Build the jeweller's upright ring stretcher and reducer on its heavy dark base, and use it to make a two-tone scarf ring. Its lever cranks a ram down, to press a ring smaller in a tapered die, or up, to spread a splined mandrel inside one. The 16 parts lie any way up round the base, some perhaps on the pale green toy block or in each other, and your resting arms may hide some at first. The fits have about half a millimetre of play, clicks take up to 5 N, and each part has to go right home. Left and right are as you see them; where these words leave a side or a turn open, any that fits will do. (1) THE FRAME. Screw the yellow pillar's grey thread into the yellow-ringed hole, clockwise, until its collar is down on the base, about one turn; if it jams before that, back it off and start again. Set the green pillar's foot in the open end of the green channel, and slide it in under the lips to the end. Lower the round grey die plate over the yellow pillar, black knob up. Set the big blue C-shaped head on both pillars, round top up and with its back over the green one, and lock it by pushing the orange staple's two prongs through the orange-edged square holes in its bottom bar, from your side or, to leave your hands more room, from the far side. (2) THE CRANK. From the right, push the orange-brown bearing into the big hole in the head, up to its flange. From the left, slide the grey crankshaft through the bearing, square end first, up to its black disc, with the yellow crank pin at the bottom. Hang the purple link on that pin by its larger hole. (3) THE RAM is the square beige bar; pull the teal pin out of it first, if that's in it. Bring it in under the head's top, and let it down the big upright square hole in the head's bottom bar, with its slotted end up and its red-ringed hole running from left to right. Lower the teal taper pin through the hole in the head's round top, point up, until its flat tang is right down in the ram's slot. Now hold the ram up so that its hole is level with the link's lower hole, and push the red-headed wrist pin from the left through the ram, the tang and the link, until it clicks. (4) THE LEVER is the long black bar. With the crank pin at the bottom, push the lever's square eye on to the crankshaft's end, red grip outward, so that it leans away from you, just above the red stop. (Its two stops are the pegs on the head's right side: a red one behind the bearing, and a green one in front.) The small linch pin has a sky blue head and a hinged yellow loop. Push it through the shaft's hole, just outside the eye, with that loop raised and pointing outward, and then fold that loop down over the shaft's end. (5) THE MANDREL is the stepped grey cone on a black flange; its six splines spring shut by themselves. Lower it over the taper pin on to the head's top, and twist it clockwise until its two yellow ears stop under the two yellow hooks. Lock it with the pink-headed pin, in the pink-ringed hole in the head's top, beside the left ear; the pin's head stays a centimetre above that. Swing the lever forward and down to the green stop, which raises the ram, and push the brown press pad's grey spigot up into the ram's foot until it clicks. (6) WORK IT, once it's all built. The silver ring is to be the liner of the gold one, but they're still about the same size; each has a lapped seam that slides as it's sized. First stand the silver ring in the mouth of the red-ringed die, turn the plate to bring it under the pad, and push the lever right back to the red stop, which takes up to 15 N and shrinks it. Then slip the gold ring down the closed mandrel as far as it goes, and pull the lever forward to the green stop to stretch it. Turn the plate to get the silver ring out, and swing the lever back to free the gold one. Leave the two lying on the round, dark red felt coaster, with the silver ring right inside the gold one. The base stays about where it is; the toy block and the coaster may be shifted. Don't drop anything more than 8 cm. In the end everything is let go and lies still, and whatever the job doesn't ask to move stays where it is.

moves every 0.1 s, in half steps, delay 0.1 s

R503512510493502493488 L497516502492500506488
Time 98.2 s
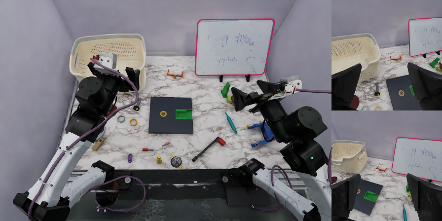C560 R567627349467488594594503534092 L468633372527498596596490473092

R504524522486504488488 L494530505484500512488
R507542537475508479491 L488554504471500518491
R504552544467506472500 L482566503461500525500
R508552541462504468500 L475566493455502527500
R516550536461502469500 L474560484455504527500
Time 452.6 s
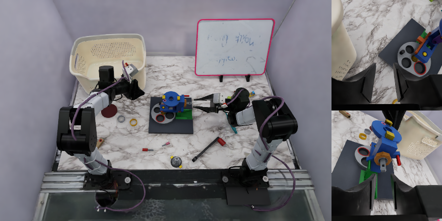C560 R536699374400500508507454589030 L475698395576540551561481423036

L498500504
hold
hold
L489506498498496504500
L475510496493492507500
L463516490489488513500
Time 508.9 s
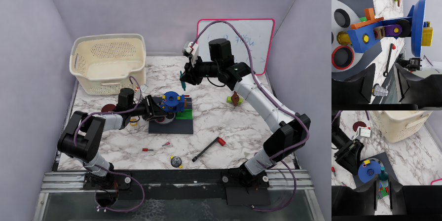C560 R517661382417544536538496593018 L502706364588534533540409489038

R447464471510480535490 L497518482491500501500
R453478475511482532490 L498512487
R458492476510484527490 L500506493
R462496481510484525490
R465488486512486523490
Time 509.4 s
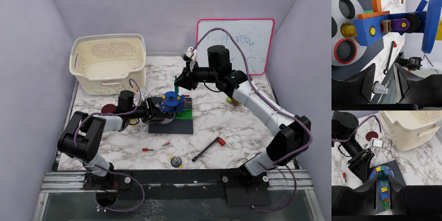C560 R512663377411535529532503595018 L502708362588536532540409493038

R471482491514488519490
R478482496516492518490
R482484496516492516490
R482488496515492514490
R483490497514492512490
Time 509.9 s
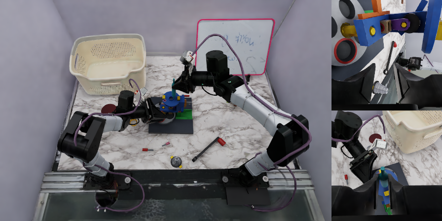C560 R510666376409531527530504595018 L502708362588536532540409493038

R483490497514494512490
R485488496513494511490
R485486496513494511490
R485486496510494510490
R485486496510494510490
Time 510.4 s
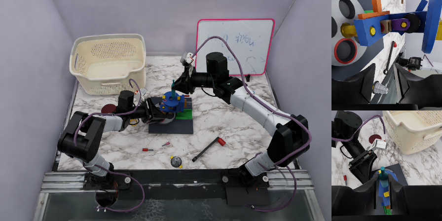C560 R510666377409530528530503595018 L502708362588536532540409493038

R488486497509494509490
R488486497510494507490
R488486497510494507490
R489486498509496506490
R493486500509498506490
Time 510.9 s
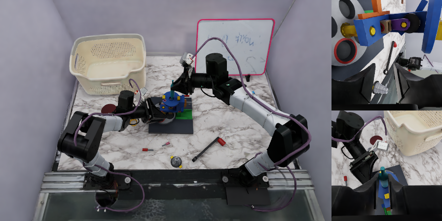C560 R508667376408528526528502596018 L502708362588536532540409493038

R498486504506500505490
R501490504
R502494503
hold
R502502503
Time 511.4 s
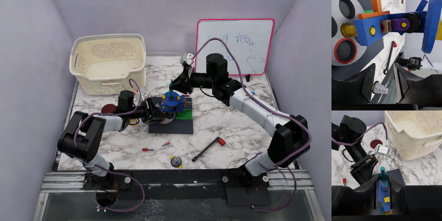C560 R508664376407524526527499596018 L502708362588536532540409493038

R502502503
R502502503
R502502503
R502502503
R504502502499506498490
R504500502499512498490
R504502502499512498490
R504502502499510498490
R501506502499506498490
R500508503
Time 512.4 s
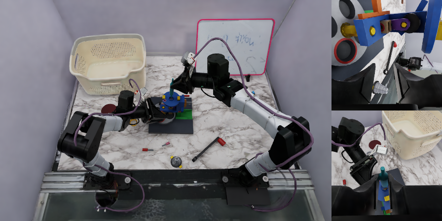C560 R508663376408524529530500595018 L502708362588536532540409493038

R498518501
R498526501
R498530501
R498526504
R496524505503502500490
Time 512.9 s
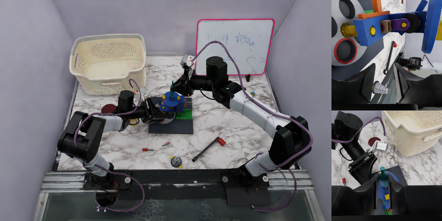C560 R509668376408526530532501595018 L502708362588536532540409493038

R496530505
R496532505
R496534505
R496536505
R496538505
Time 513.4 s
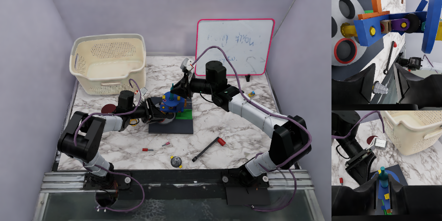C560 R509672376408525531532500595018 L502708362588536532540409493038

R496546505
R496552505
R496552505495500496490
R496552505494500495490
R496546505495500496490
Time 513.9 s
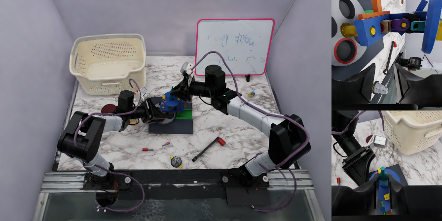C560 R509676376408524531532499595018 L502708362588536532540409493038

R498544504497500495490
R498544504
R498546504495500496490
R498544504495500496490
R498538504
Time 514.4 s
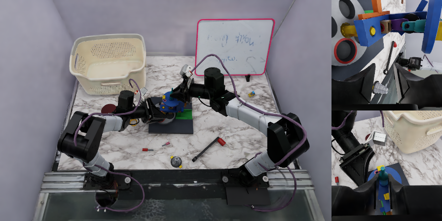C560 R508680376408524532532499595018 L502708362588536532540409493038

R498530504498500497490
R498526504
R498526504
R498526504
R498522504
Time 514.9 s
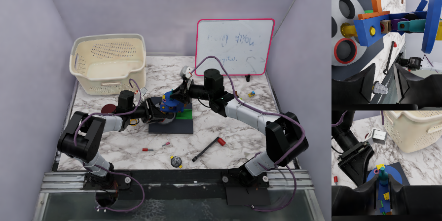C560 R508682376408524531532500595018 L502708362588536532540409493038

R500514503
hold
hold
hold
R501496502
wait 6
R500500500
R500504500
R498508501
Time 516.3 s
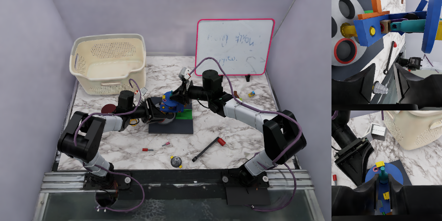C560 R508684376408526531532500595018 L502708362588536532540409493038

R498512501
R498514501
R498518501
R498516501
R498514501
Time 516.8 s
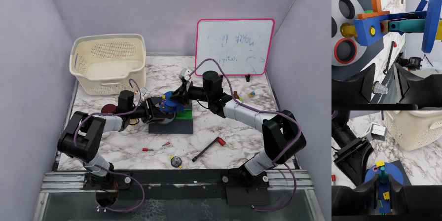C560 R508685376408525531532500595018 L502708362588536532540409493038

R498510501
R498510501
R500508500
R500506500
R500504500
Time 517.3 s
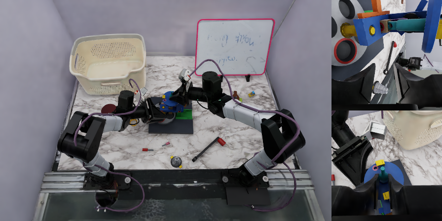C560 R508686376408525531532500595018 L502708362588536532540409493038

R500504500
R500504500
R500504500
R500504500
R500504500
R502504499
hold
R502504499
hold
R500506500
R498506501497502500490
R498506501
R500506500
R500506500
R500506500
R500506500
R500506500
R500506500
R500506500
R500506500
R500504500
R502506499
R502506499
R502504499
R502504499499500498518
R502504499499500498518
R502504499499500498517
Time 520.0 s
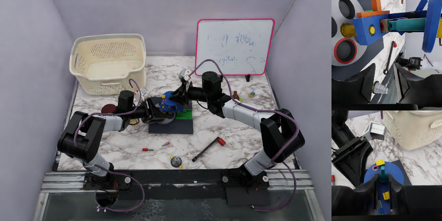C560 R508686377409525533534500594033 L502708362588536532540409493038

R501502494
R500502493
R500502493
R500502493
R500502493
R500502493
R500502493
R500502493
R500502493
R500502493
R500502493
R501502494
R499500496
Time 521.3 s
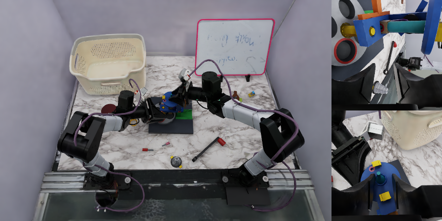C560 R508686377409525533533500594034 L502708362588536532540409493038

hold
hold
hold
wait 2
R510496497 L496500501508504504500
R519494496 L488502501516508506500
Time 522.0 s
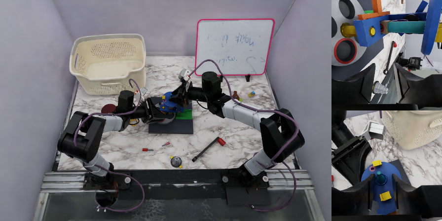C560 R508686377409525532533500594034 L502708362588536532540409492038

R527494493 L483502500530514511500
R532488497 L479504498537518513500
R534488496 L475504496543522516500
R538488495 L473506493544526517500
R538488495 L473508490546528516500
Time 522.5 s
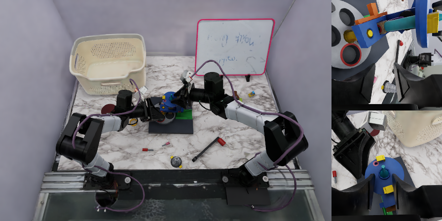C560 R512686374409527531532500595035 L499708362588535532545416469038

R535488494 L471508491546528516500
R540488494 L474508491546528516500
R543490494498502501500 L474506491546528516500
R547490493 L475504493546530516500
R550490494 L475504493548530515500
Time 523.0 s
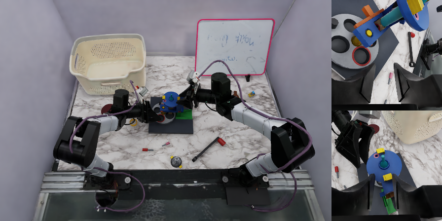C560 R518686371409529530532502595035 L495709362589535529546434440038

R545482505506506501500 L474502494548528515500
R543472516511508502500 L475498496549528514500
R541472522513510501500 L475498496548528512500
R540470528516512501500 L474500494547528513500
R539466531518512502500 L472506488545530515500
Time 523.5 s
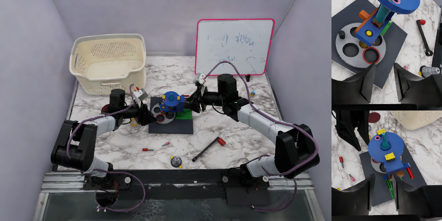C560 R526689369411535530535508593035 L491709362590534527540460418038

R538462532521512502500 L470508485545530515500
R539462534523512501500 L461518474543530519500
R539462534522512499500 L453528462540530521500
R559466534519516496500 L450542440528530522500
R577470536519522492500 L447556420515528521500
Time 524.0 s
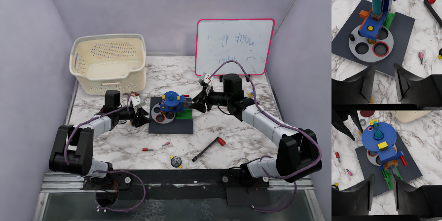C560 R533689370414539534539508592035 L483710361589538526531492405038

R593470537517526490500 L451564405504526519500
R571468533520520493500 L466550418498520514500
R571474528517520490500 L471542412493522510500
R575478522515520487500 L475536407491522509500
R591480521513526483500 L469540395489522508500
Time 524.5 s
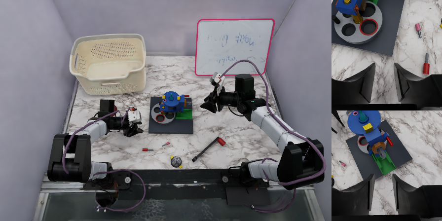C560 R546690369421545541549507587035 L475718350586548519520503402038

R577476526517522486500 L478534405486518505500
R577476518517522486500 L484526398486520500500
R580478512514522485500 L487520393486522498500
R593478507512526482500 L486518377486522498500
R578478513513522483500 L493510394485518496500
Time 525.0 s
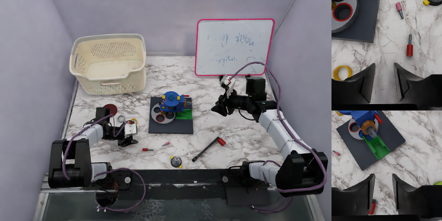C560 R560691366430553547559507580035 L470724337584552511509505401038

R576482502512520482500 L502504420484514494500
R578482496509520481500 L507498448483508493500
R585480491510522480500 L506498461483504493500
R572476500512520482500 L506498467483500493500
R559478500512514482500 L505498469481500494500
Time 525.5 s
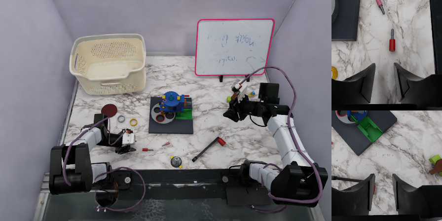C560 R572692359439561551568507573035 L470724330585553506503507400038

R551478503511512485500 L505500472481498494500
R552476504514514485500 L505498477484498494500
R550472511516514484500 L506496484489498495500
R542470514517512486500 L506496491494498495500
R540474518517510486500 L505496497
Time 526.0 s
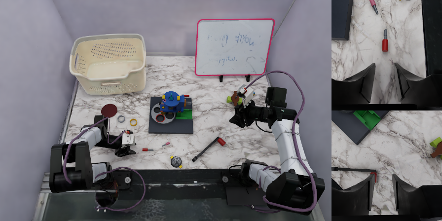C560 R577694352443566549571509570035 L470724327586552502503499400038

R541472522518510487500
R540472525518510487500
R539470526518510487500
R537470528519510486500
R533468533519508486500
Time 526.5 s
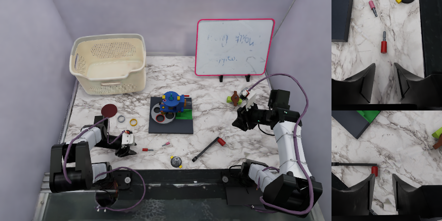C560 R579695349445569548573511567035 L470724327586550502503498400038

R531466537522508486500
R529468541523506488500
R529466543523506488500
R530466545523506488500
R529466543523506488500
